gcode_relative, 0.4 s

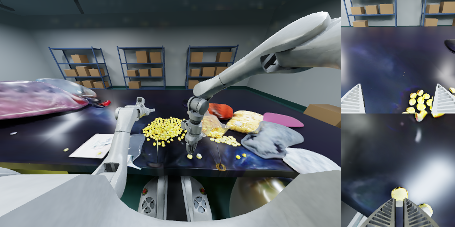R 179 -107 47, 0 0 -100, 56 -83 0, 12. L 521 230 189, 92 -1 -40, -1 -100 -1, 119. Base. Camera -244 24 566, 88 -1 -48, -1 -100 -1

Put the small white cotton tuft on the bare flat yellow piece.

T1 G91 G1 X2.5 Y1.5 Z-13.6 A-0.1 B0.1 C0.1 S10.4
